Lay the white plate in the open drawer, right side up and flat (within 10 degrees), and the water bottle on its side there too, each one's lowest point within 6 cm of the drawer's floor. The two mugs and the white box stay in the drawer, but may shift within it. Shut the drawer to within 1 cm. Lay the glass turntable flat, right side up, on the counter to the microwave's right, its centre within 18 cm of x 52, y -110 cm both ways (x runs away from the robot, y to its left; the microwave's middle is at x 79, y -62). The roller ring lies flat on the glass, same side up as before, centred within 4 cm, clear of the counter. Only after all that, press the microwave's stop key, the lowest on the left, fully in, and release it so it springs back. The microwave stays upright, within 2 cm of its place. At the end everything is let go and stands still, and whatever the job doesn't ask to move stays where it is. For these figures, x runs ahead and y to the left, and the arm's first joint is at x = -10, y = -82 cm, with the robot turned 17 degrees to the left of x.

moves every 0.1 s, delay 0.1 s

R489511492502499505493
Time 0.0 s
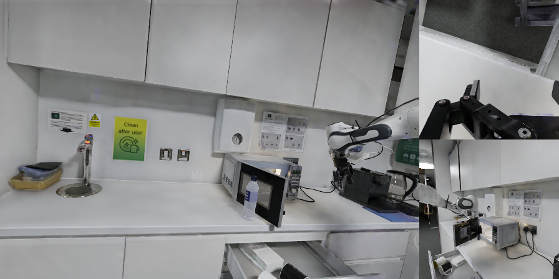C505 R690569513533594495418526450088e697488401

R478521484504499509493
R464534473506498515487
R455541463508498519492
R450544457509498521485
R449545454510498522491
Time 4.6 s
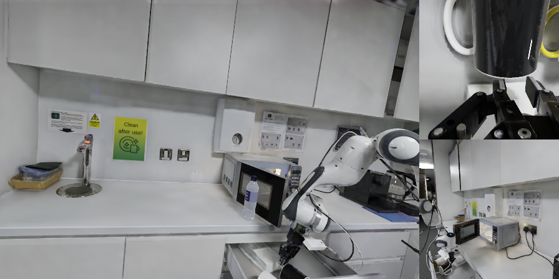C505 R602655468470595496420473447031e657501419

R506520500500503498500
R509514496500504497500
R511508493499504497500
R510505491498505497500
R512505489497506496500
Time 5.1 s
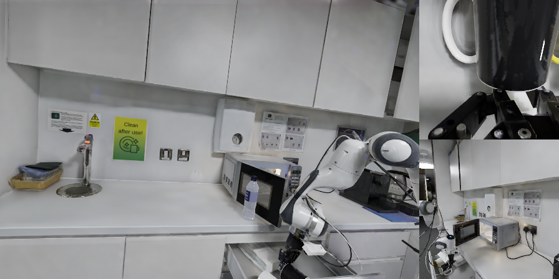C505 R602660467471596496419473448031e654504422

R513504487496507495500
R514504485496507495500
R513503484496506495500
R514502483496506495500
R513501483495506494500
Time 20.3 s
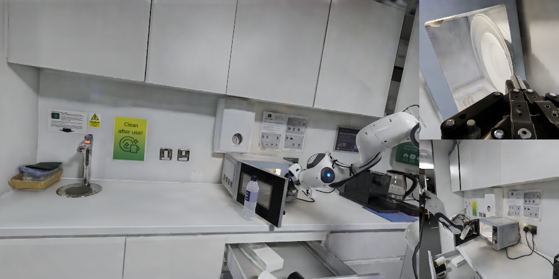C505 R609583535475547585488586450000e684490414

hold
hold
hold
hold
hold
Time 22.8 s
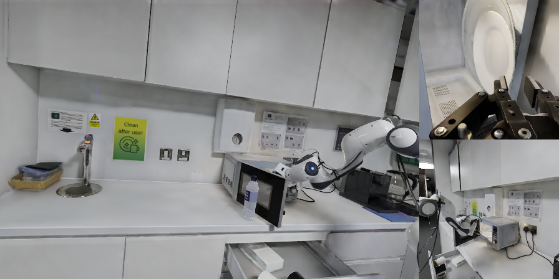C505 R597589548470555578520584449028e684498434

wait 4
R496508510
R492517521
R490523527
R488527531
R488526529
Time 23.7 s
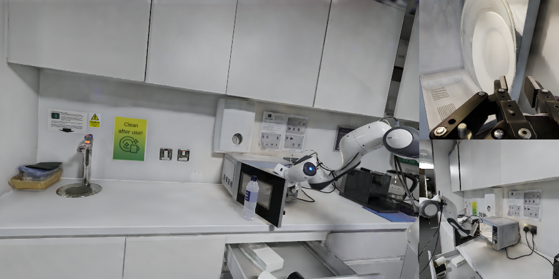C505 R597591552471555578519583448028e684500438

R488521526
R489516524
R490512522
R491510521
R492509521
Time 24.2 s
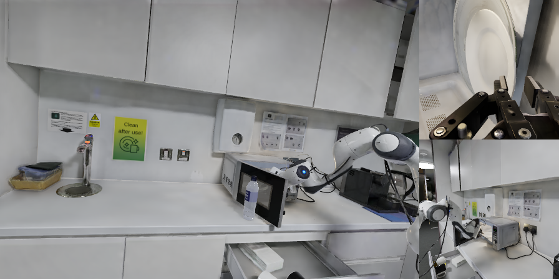C505 R594598558471556577519583447028e683506446

R492508520
R492507520
R494505516
R496504512
R498504508502500500483
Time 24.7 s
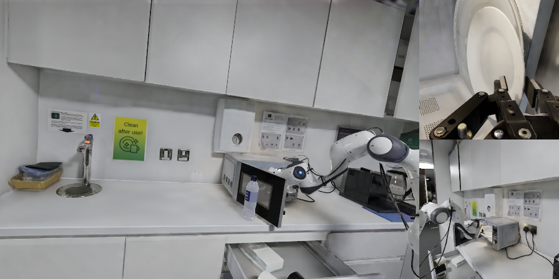C505 R592600563470556577520583448028e682509451

R499503505502500500483
R499504504502500500476
R499503503502500500485
R499501503502501500493
R499501503501501501495
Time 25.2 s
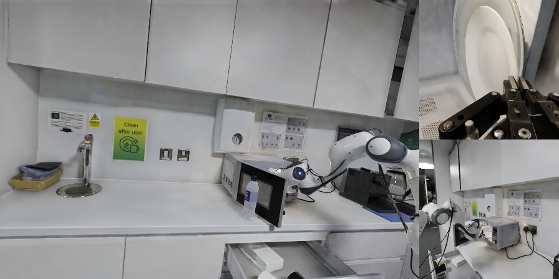C505 R591601564470556577521583448006e682511452

R500497502504501502495
R500492502506501503495
R500488501508502504495
R500484500509502505495
R500481499510502505495
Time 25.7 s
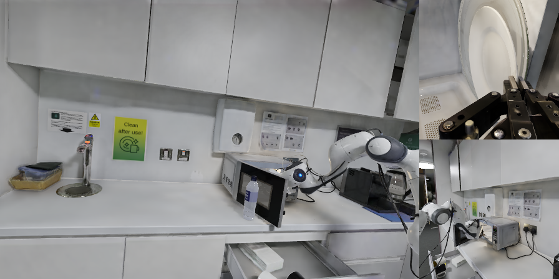C505 R591600565469552580520585452005e681511452

R502478498510502505495
R504479498508502505495
R506481498506502504495
R507483497504502503495
R507484497503502503495
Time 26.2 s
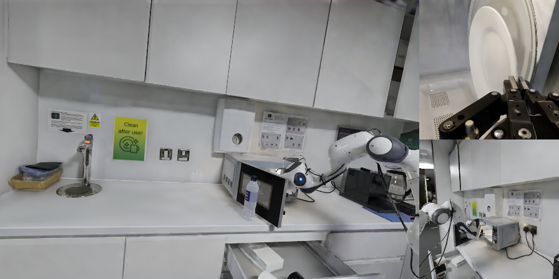C505 R590598565467546583518589458005e681510451

R507484497503502502495
R506485497503502502495
R506486497503502502495
R505490497502502502495
R503495498
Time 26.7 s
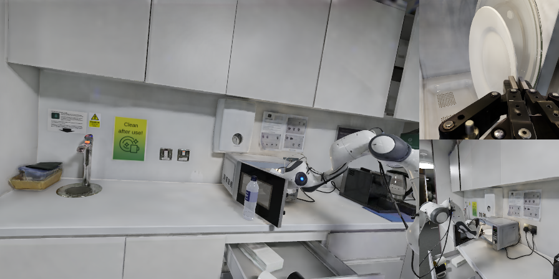C505 R591595565468543584516590460005e682509450

hold
hold
R499503501
R498502502
R498502502
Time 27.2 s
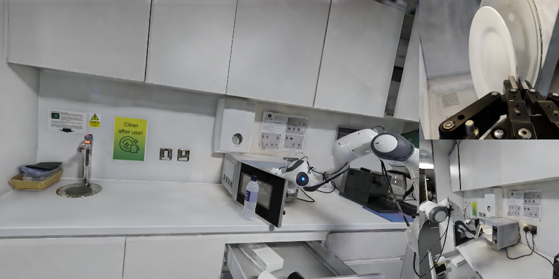C505 R592594564468542585515591460005e683507448

R498501502
R498501502
R498501502
R498501502
R498501502
R508500488500496500495
R518499474500493500495
R531498456498493501495
R543496442497495502495
R550491433495502504495
R553487428495509506495
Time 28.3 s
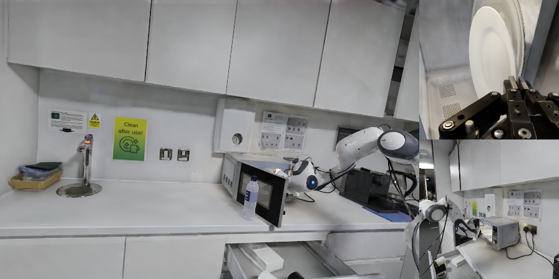C505 R597595556461542582515590460005e686503443

R551486429494515508495
R550485430494520509495
R550484433493524510495
R550484436493526510495
R549485435493526510495
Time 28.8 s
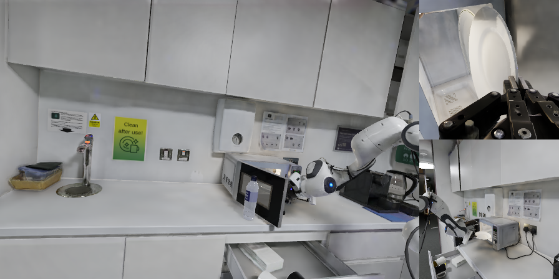C505 R610594536469547583499587450005e686492422

R546486434494526510495
R540488434495525510495
R535489434497524509495
R529490438498522507495
R525490442499519505495
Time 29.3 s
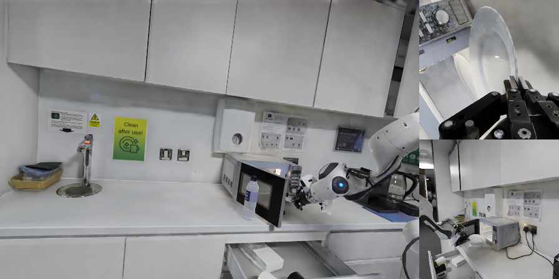C505 R624595513490555583468577445005e681489392

R522491445499517504495
R520492447500516504495
R518494442499518504495
R518496437499519504495
R516500429498521504495
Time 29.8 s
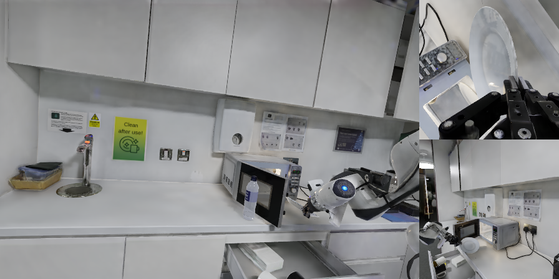C505 R630597493507559580449571452005e684494369

R514504424497521504495
R512508423495522504495
R510512424494522504495
R507516430492523505495
R504520436491524506495
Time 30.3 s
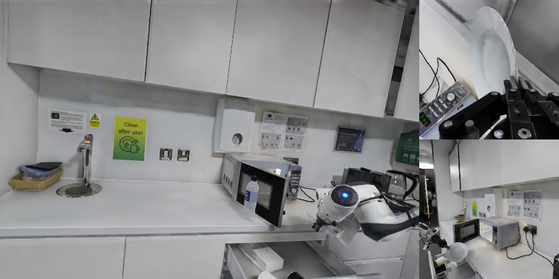C505 R635601465527564572433566467005e698497360

R499523451489522505495
R494527463486521504495
R490531484483518503495
R487534500481516502495
R488541519478516501495
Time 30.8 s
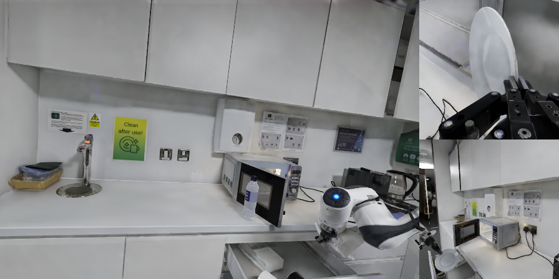C505 R637608451539571558423559478005e698495363

R488549531475516501495
R494555536476516500495
R500559537476515500495
R505562532479514499495
R508561528481513499495
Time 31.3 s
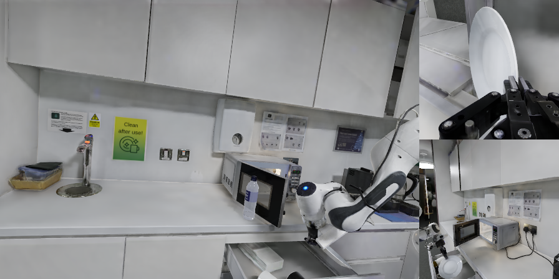C505 R638622461549581533419556481005e682489391

R505556519485509499495
R502551512489506499495
R497544505493504499495
R493539501496502499495
R489533499
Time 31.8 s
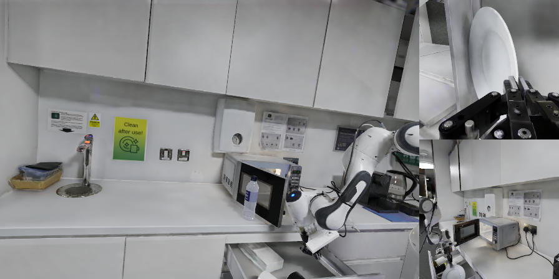C505 R643643469552584514418554482005e677495425

R487528498
R486525497
R486524496
R485526495
R485530495
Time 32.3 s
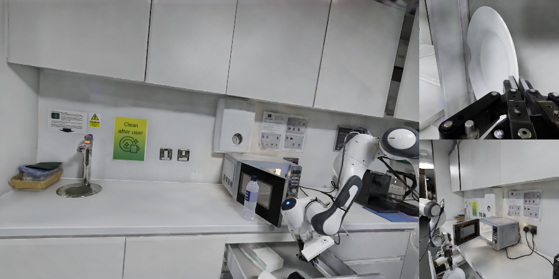C505 R640650469554583514419556483005e673501436

R485533495497500502514
R485535494496500502500
R486535494496500502510
R488533494497500501500
R490525495497500501507
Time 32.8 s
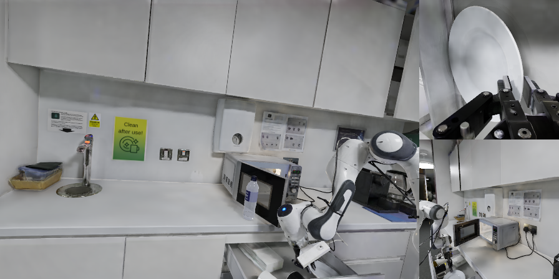C505 R637658469554583514419555482018e670506442

R492518496498500501510
R493513497498500501513
R494510497499499501505
R492504496499499501505
R490498494
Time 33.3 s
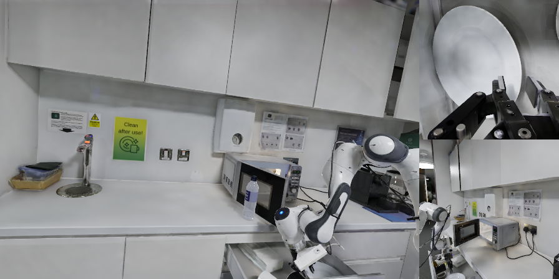C505 R635662468553584513418555482032e668510445

R488493493
R488489492
R492490492
R496491492
R500494492497500499500
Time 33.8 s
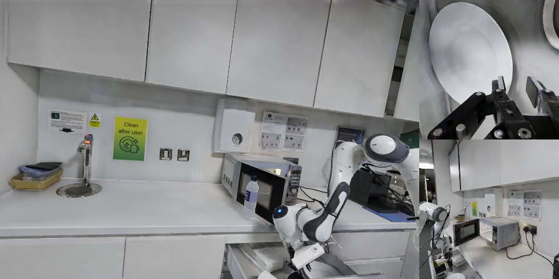C505 R631660469552584514418554482032e667509444

R501496491497500498500
R502497491497500498500
R501497491497500498500
R501497493497500499500
R501498497
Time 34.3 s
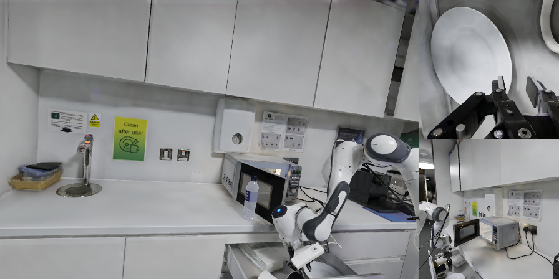C505 R630659467553584513418554482032e667509444

R502498500
R503500501
R502500501
hold
hold
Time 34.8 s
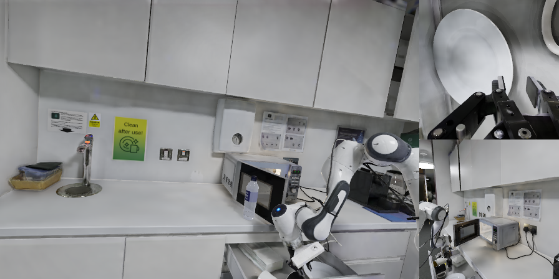C505 R631659467553584512418555481032e667508442

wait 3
R500485495
R499470491501500501500
R498460491506499502500
R499454494510499503500
R498459499515499505500
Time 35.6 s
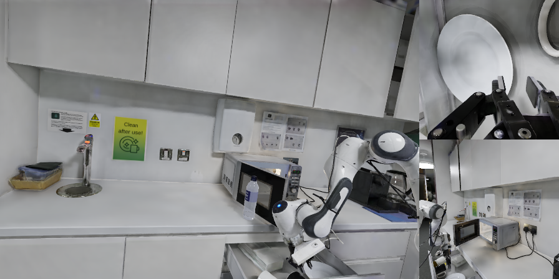C505 R629653465552585512417553482032e668504437

R497466502518500506500
R483467502522501509508
R470464500525500511508
R455457499527500512516
R447451498528500512510
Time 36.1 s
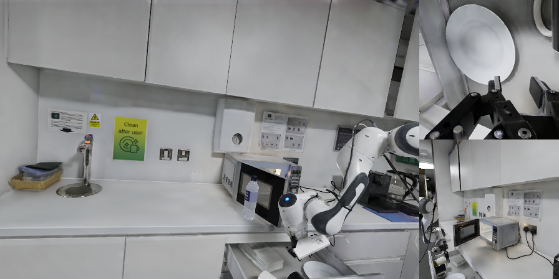C505 R623639464545584530413549493042e671496422

R443448498528500512517
R441445500528500512510
R438445501527501512517
R437446502525501512509
R437446503524502512516
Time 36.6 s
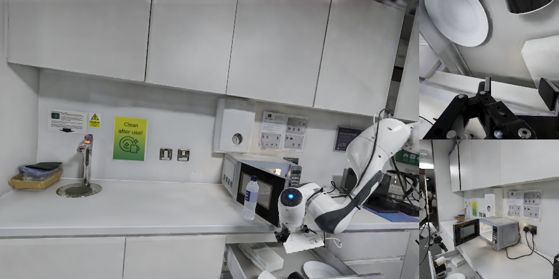C505 R603620461533576556407536506066e671492409

R437446505523502512508
R437446507522501512514
R437447508521501512507
R438448512519501512508
R440448515517500513500
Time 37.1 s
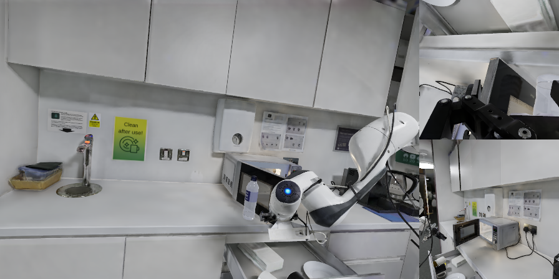C505 R583597461523561576403521513085e670493406

R444449522514499513500
R449449528513499513500
R458459534510499511500
R465469538509500509500
R476488539506500507500
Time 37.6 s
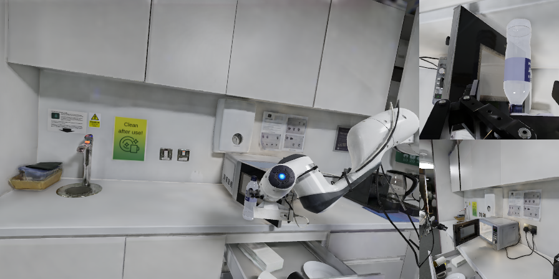C505 R567576466513550586401506512088e668493406

R482503539504500505500
R486511530502500504500
R487513521501500503500
R487510514501500503500
R487508511501500504500
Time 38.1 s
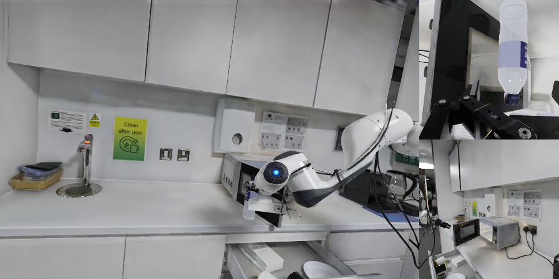C505 R564573475512547587401503512088e667494409

R488506510501500504500
R489506510501500504500
R490507509
R493506507
R496504504
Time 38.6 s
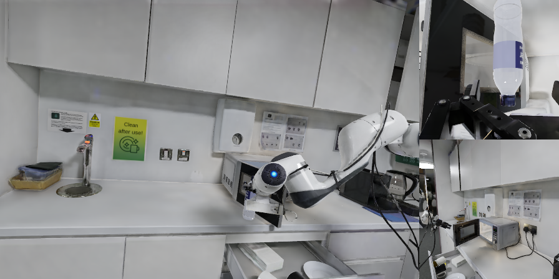C505 R562574477511546588401501512088e665495411

R498501501
hold
R501498498
R502498498
R503498499
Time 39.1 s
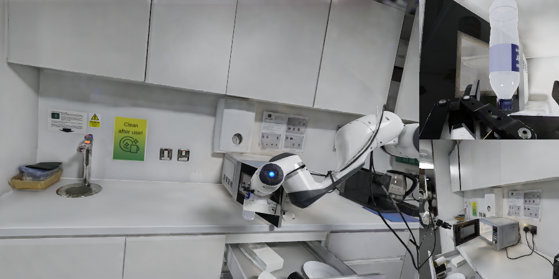C505 R560575477510547588401500512088e664496412

R503498500
R503498500
R503498500
R503498500
R503498500
R505505511
R506513523
R507520534
R507525541
R504527540
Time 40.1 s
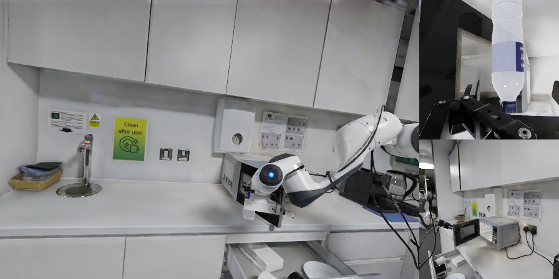C505 R562576482511546588401500512088e664496413

R502528536
R500526531
R499525529
R497522525
R496519523
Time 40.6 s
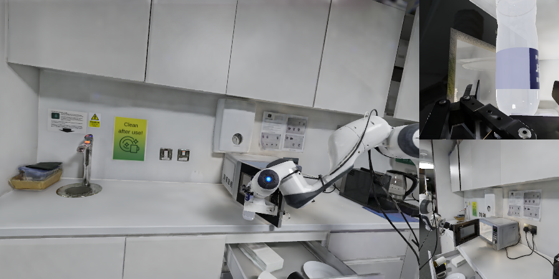C505 R565583496511546588401500512088e663498419

R495517520499500501491
R494515518499500501491
R493512513499500501460
R492510509499500501460
R492508505499499501460
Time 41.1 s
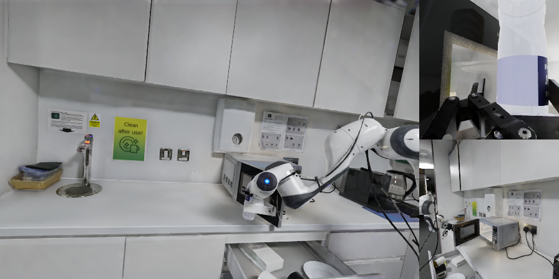C505 R567587502511546588401501513075e662499422

R492507504499499501460
R493507503500499501460
R493507503499500500460
R494507503499500500460
R495507502499500500460
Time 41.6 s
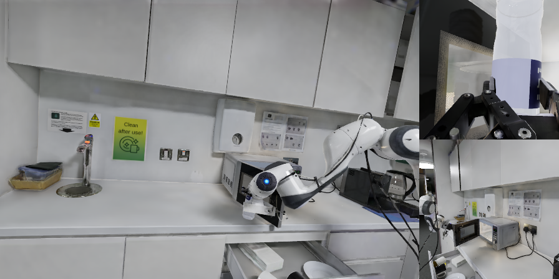C505 R566588503511546588401500512052e662500423

R496507501
R498507499
R499507498
R499507497
R499496494
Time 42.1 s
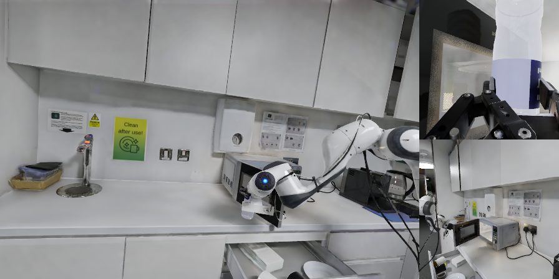C505 R565588505511546588401500512052e661501424

R499486492
R499479490
R500472489
R503473491
R506476492
R508480493
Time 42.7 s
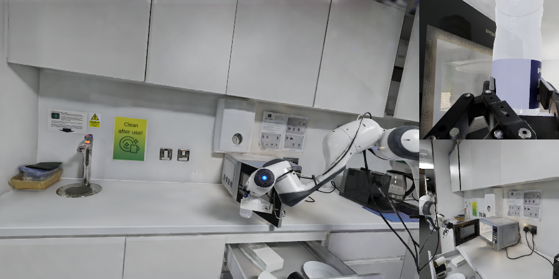C505 R562585503509547588401498511052e661500423

R509484493
R509485493
R508486494
R507489495
R507494497
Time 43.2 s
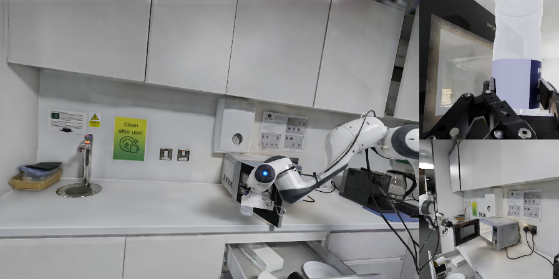C505 R563582503510548587401499512052e662499422

R506500498
R504503499
R502503500
hold
hold
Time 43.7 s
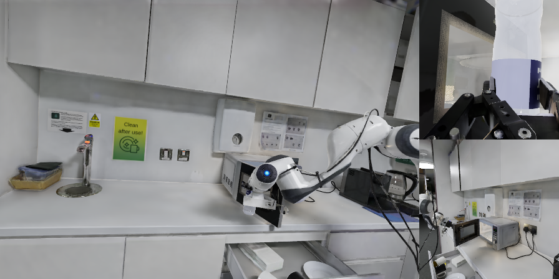C505 R565581501511547588401501512052e664498420

R498500501
R498500501
R498500501
R498500501
R498500501
R498500501
R498500501
R498500501
R501500484495502502490
R504501466490504503490
R509502444484506505490
R513499431480507505490
R520499424478507504490
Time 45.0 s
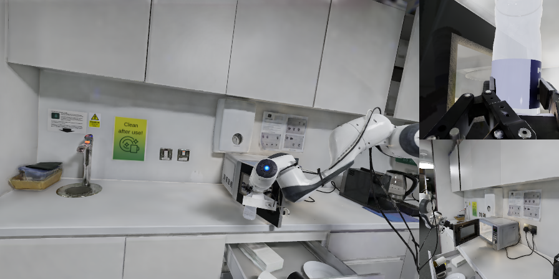C505 R565583494513555583401498516052e664497418

R525500424477507504490
R531504428477506504490
R534508432477505505490
R538515440477504507490
R542519446477504508490
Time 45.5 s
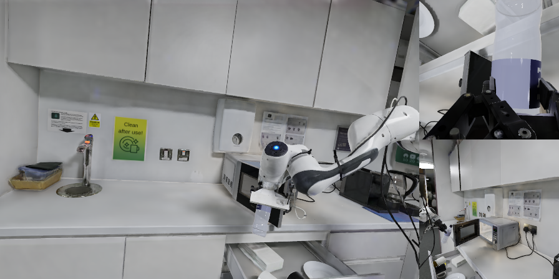C505 R571585462516581556405499530052e673492405

R551526459479503510490
R557531471480502511490
R565535486481502513490
R571537495481502514490
R573536506481502515490
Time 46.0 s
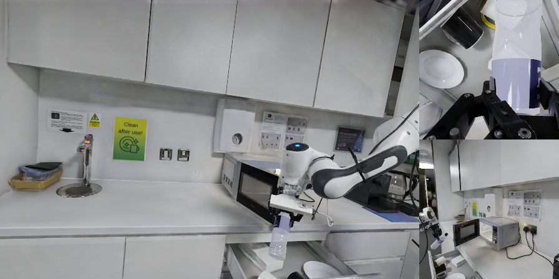C505 R588597446510596527407499537052e686489391

R573534512481502516490
R571532518482502517490
R569531521482503517490
R566529525482503517490
R562528527482503516490
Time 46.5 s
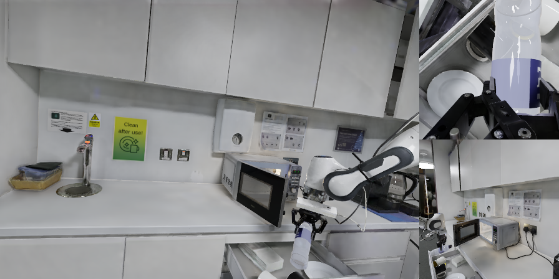C505 R615611453494600499410494544052e698488387

R559527530482503516490
R558528532482503515490
R558531533482503514490
R558534535481503513490
R554539534482503512490
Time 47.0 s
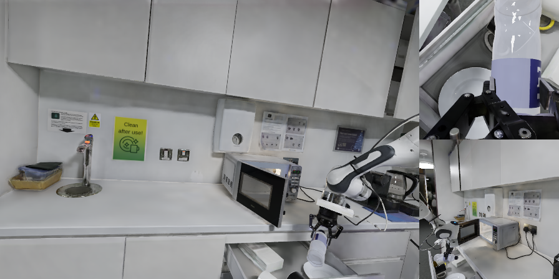C505 R638621464474594477415489551052e700488396

R549544534484502511490
R538553526488501509490
R529561518492499506490
R518563510495498504490
R511561506497498502490
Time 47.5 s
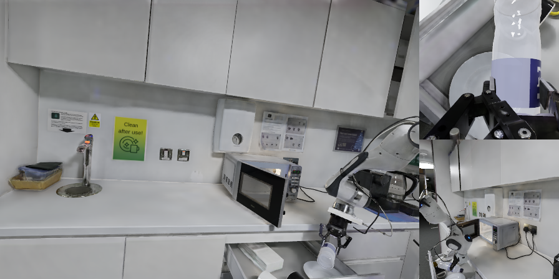C505 R654636471461584464418486556052e690491417

R507554507
R506548508
R505537508
R504529508
R504524508
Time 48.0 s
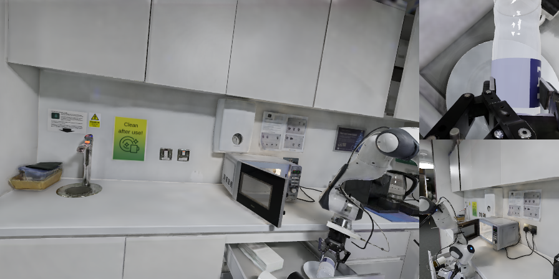C505 R656653471460583460418487556052e679498433

R504521508
R505516507
R505511506
R505508506502500500525
R505506506502500500525
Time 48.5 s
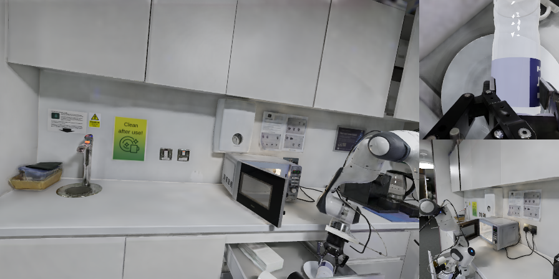C505 R655658471460582460418487555052e677501438

R506506506502500500525
R506506506502500500518
R505505504501500500509
R503504502
R501502501
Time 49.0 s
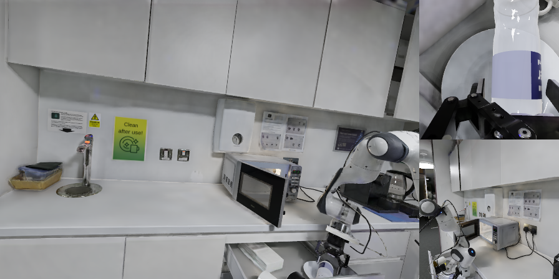C505 R657659473460583461418486555076e677502439

hold
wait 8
R502483501
R505467503500500499500
R501455497502498497495
R497445488503497495495
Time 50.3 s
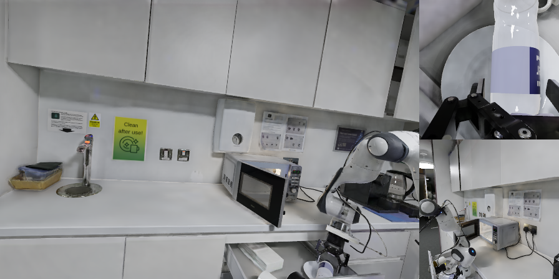C505 R657657475461584462417486554076e678501437

R483446467505494491489
R473451450507491488493
R465457437510489485486
R461461430512487483492
R461463429513487482485
